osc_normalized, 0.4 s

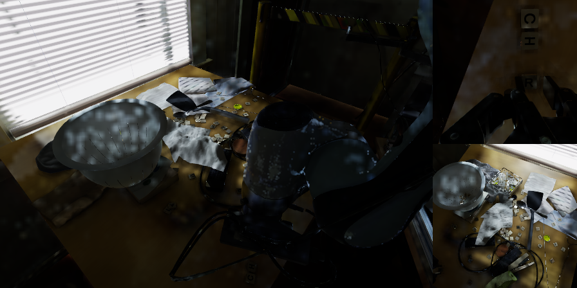R 455 205 21, 0 1 -100, 100 0 0, 29. Camera 479 479 542, 18 -73 -66, -97 -25 1

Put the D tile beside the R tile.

[0.153, -0.229, 0.451, -0.045, -0.013, 0.137, 0.99]
